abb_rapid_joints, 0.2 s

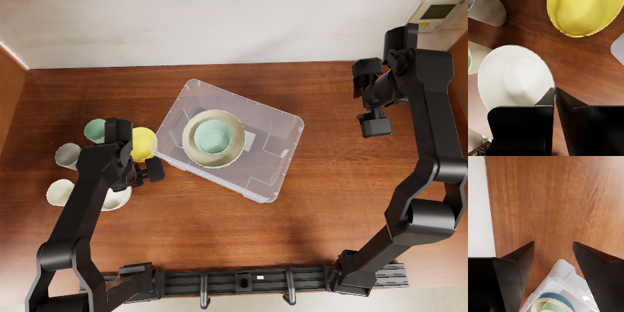R joints -9 111 109 -72 0 77, 424 -313 215, 29 -5 -96, -96 -8 -28, 50. L joints 5 85 57 -56 -14 -12, 262 313 115, 9 26 -96, 31 -92 -22, 0. Camera 66 28 794, 36 -1 -93, -3 -100 0
T_ROB_R: MoveAbsJ [-8.7,111.0,109.5,-71.8,0.4,77.0], vmax, fine, tool0;
T_ROB_R: g_MoveTo 49.6;
T_ROB_L: MoveAbsJ [5.0,84.5,57.4,-56.0,-14.5,-11.7], vmax, fine, tool0;
T_ROB_L: g_MoveTo 0.3;

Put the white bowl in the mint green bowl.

T_ROB_R: g_MoveTo 49.4;
T_ROB_L: MoveAbsJ [-5.6,81.9,67.7,-65.4,-13.6,-5.1], vmax, fine, tool0;
T_ROB_L: g_MoveTo 0.0;
